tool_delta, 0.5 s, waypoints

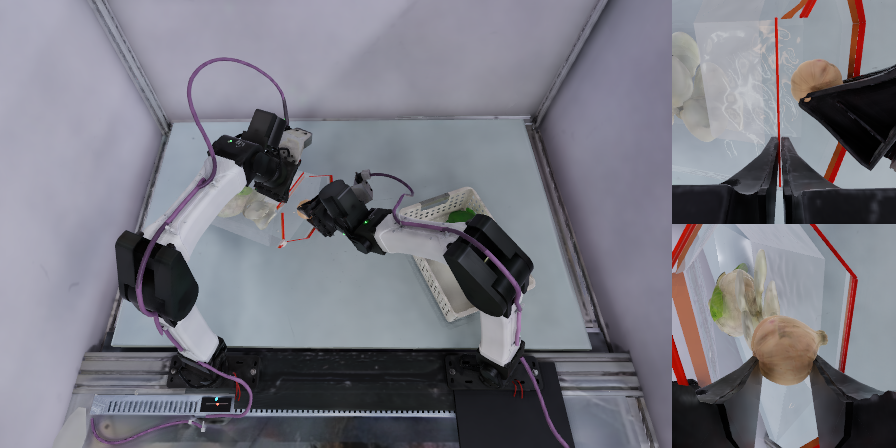R -90 838 522, -46 56 69, 51 80 -32, 34. L -137 775 526, 26 88 40, 86 -2 -50, 1. Camera 958, -2 86 50, 100 3 0

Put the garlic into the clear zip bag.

R494524514497500497484 L492513514499500499499
